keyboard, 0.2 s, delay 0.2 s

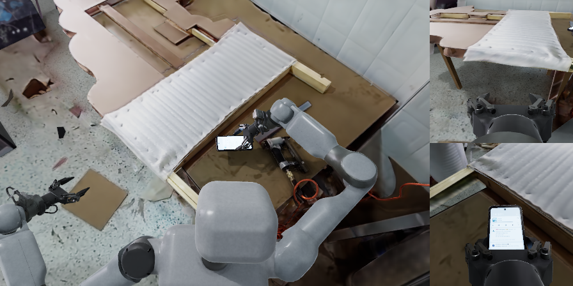R 102 1084 612, -58 81 -3, -5 0 100, 82. L -553 1053 397, 43 58 69, 85 0 -52, 89. Camera 1184, 1 87 49, 100 -1 0

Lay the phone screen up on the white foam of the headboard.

R> a2 r1 w2 x42
